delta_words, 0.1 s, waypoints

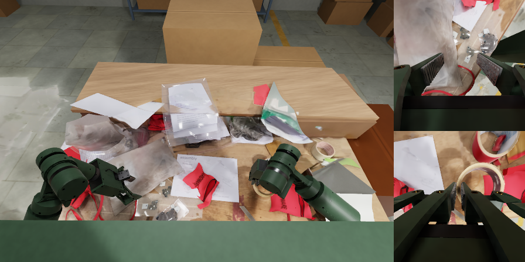R 250 760 286, 4 99 15, 97 0 -23, 9. L -231 706 239, 26 96 14, 47 0 -88, 68. Base. Head 0 54. Camera 849, 0 81 58, 100 -1 0

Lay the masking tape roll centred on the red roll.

R right 22 away 34 tipaway 0 close 6 L near 1 tipright 1 open 2 B500500500 E500499
